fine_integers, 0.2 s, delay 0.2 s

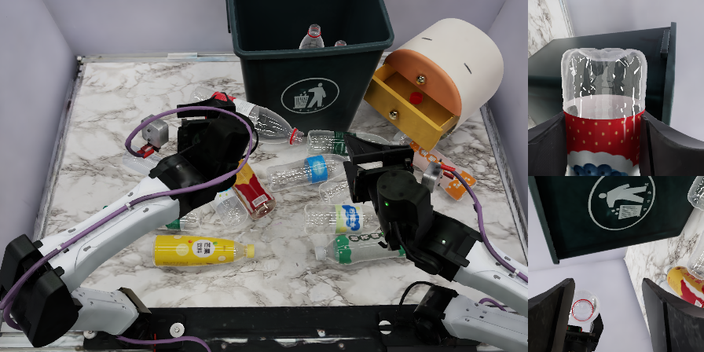R 267 -133 272, 97 8 -24, -23 -12 -97, 65. L 356 120 292, 93 26 -27, 31 -13 94, 53. Camera -168 36 974, 48 0 -87, -1 -100 0
26703,-13342,27153,-15105,12587,-11002,6509,35576,12015,29161,14411,15350,13645,5282

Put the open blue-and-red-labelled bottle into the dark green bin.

27485,-8209,29118,-13220,12742,-9810,6542,35578,12043,29169,14406,15354,13655,3834
